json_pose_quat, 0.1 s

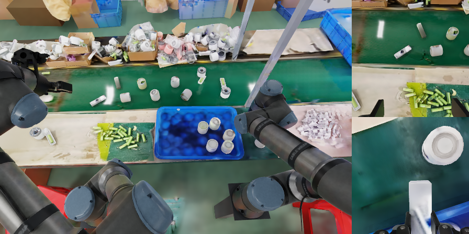R 358 -411 93, 0 0 -100, -94 35 0, 28. L 370 413 426, 48 1 -88, 2 -100 0, 88. Camera -98 -22 975, 51 -1 -86, -5 -100 -2
{"right": {"position": [0.358, -0.411, 0.093], "rotation": [0.001, 0.570, -0.822, 0.002], "gripper": 0.028}, "left": {"position": [0.370, 0.413, 0.426], "rotation": [0.003, -0.968, -0.007, -0.249], "gripper": 0.088}}

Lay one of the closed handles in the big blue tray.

{"right": {"position": [0.350, -0.403, 0.093], "rotation": [0.001, 0.579, -0.816, 0.001], "gripper": 0.010}}
